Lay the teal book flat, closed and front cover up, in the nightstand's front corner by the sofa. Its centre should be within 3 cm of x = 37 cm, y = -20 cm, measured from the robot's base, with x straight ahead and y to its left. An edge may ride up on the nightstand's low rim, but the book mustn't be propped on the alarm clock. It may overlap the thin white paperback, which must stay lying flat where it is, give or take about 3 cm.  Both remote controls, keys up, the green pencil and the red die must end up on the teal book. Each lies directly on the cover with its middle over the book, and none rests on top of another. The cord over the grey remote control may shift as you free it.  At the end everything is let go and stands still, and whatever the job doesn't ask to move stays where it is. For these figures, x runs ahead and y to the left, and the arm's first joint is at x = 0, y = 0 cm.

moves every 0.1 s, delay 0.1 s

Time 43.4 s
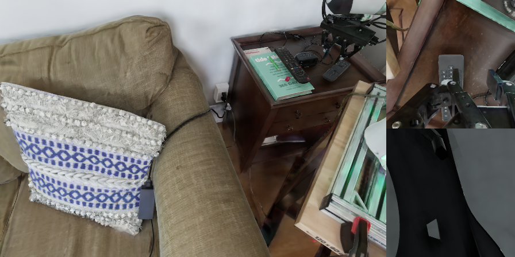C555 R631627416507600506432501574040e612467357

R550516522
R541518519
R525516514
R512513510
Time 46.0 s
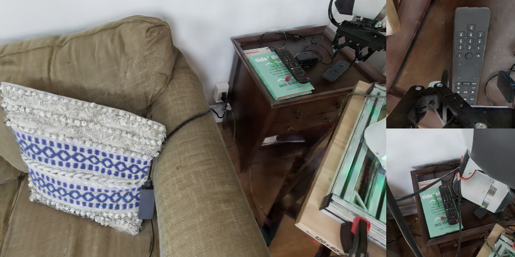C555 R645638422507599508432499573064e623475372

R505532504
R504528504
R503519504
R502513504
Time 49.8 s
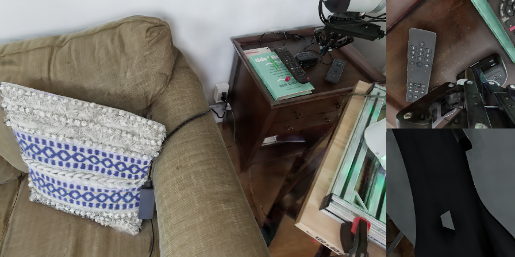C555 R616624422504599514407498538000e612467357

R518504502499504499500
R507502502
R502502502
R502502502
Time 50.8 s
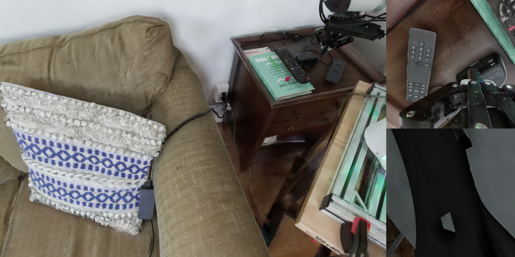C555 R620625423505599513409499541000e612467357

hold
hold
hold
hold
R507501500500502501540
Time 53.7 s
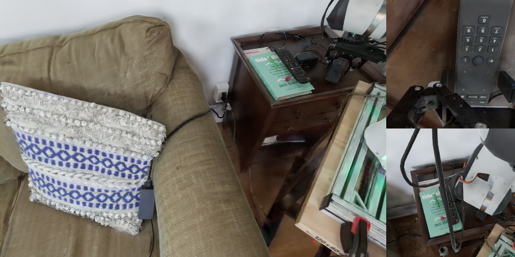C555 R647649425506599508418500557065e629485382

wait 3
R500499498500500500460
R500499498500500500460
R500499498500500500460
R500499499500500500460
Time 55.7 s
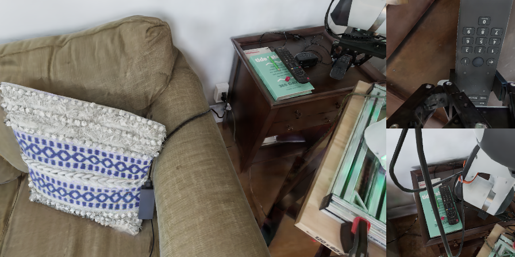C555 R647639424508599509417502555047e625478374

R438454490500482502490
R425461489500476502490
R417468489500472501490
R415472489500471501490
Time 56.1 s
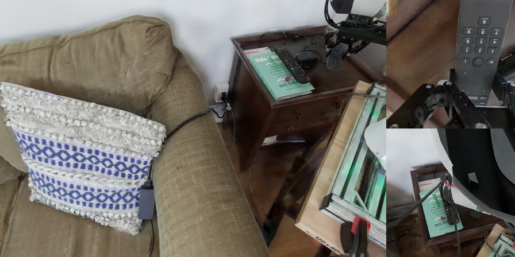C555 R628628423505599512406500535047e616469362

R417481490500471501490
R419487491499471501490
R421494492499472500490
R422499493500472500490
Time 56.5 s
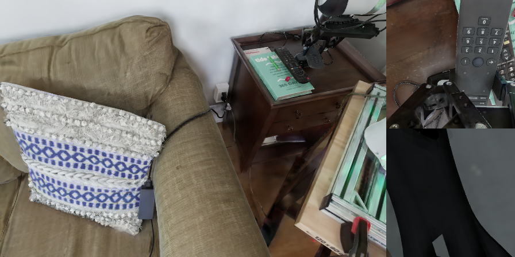C555 R603624420501599514400500505047e610466354

R422502495500472500490
R424504498500473500490
R441516502501478499490
R458528503500483498490
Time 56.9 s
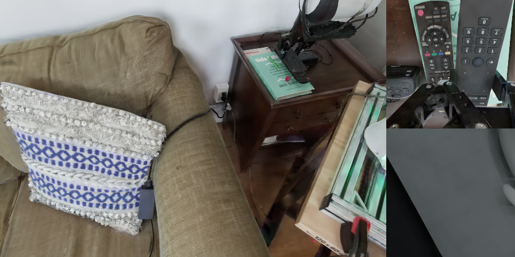C555 R581624415495599514402499479047e604467353

R477541505500490498490
R490549506500494498490
R497546507500497499490
R499540508
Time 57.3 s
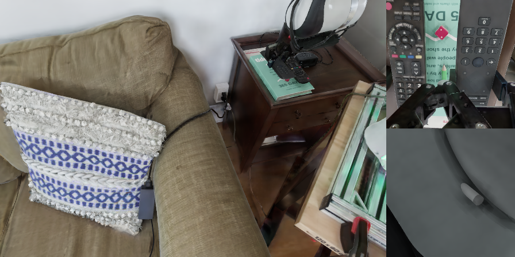C555 R576634413496599514404500471047e599473359

R497526509
R495515510
R494507510
R494503510
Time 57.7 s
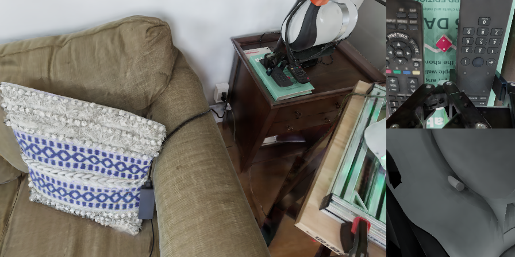C555 R576640413496599513404500471047e596478365

R494502509
R495503508
R496503507
R498503505
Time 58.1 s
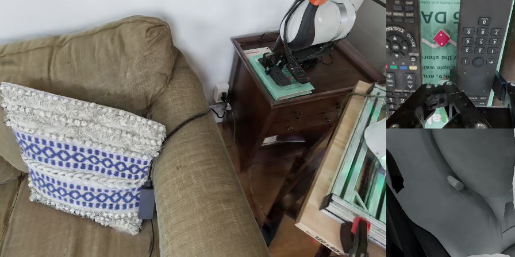C555 R575640415496599514404500470047e596478365

R499503502
hold
hold
hold
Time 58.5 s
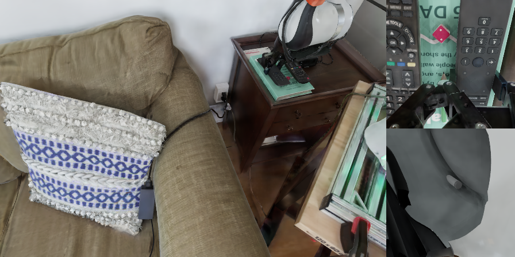C555 R575641416496599514405500470047e596479366

hold
R500499499500500500514
R500499499500500500509
R500499499500500500509
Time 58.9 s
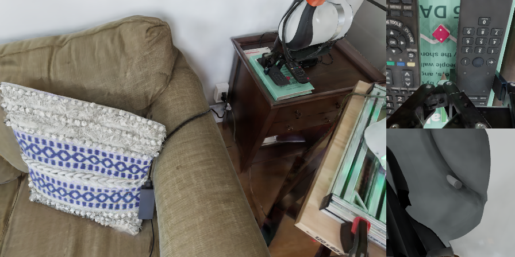C555 R575641416496599514405500470052e596479366

hold
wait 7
R501491499
R501484499
R501469499
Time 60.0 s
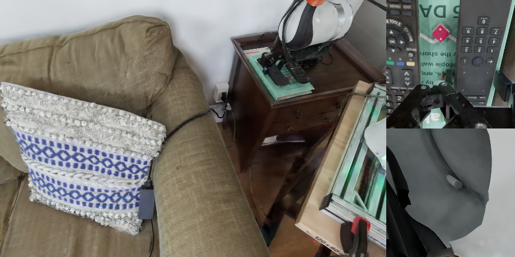C555 R575640416495599515405500469056e596477365

R502457498
R502444497497501498500
R501435497495501498500
R500431496494501498500
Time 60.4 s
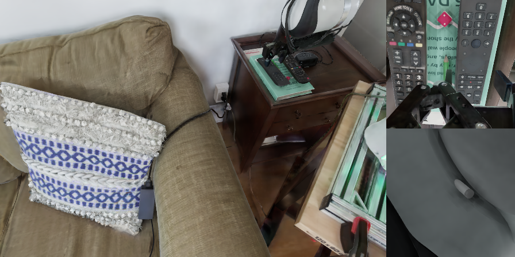C555 R575629419497599514405501469056e600471356

R499430496493501499500
R501442495494501499500
R501454495495501500500
R501472496496501500500
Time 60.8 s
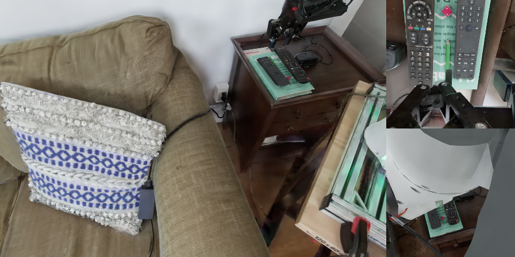C555 R574611419498600509405501469056e609462345

R500486496497501499500
R500496496
R500500497
R499500498
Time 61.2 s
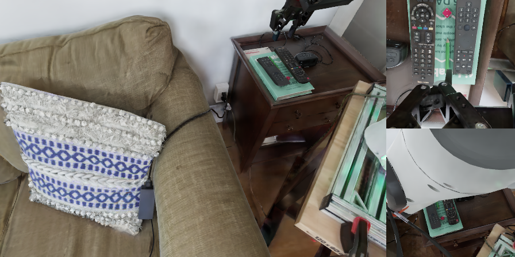C555 R575607419497600508405500469056e613461341

hold
hold
hold
R500499502
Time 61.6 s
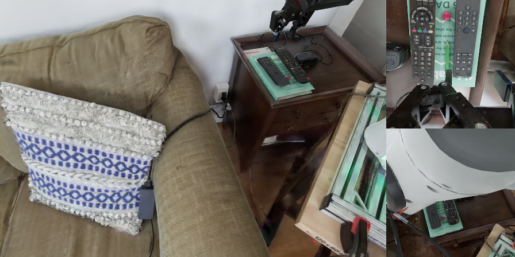C555 R575607418498600507405500470056e613460341

R500499502
hold
hold
hold
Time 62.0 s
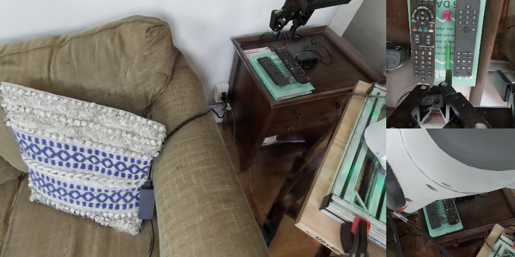C555 R575607418498600507405501470056e613460341

hold
hold
hold
hold
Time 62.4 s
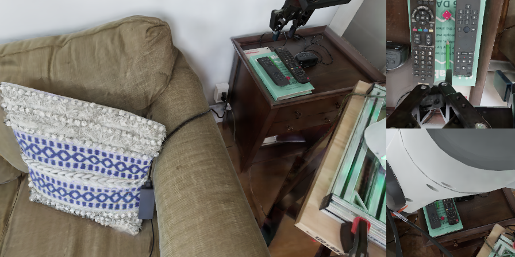C555 R575607418498600507405501470056e613460341

hold
hold
hold
hold
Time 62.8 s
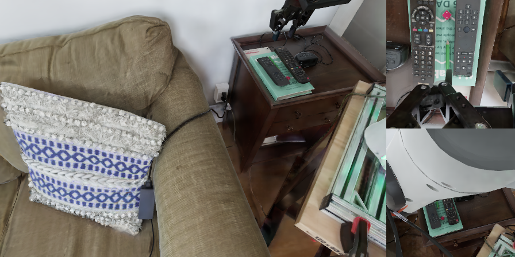C555 R575607418498600507405501470056e613460341

hold
hold
hold
hold
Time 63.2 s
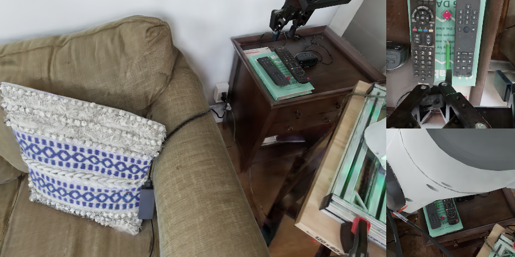C555 R575607418498600507405501470056e613460341

done
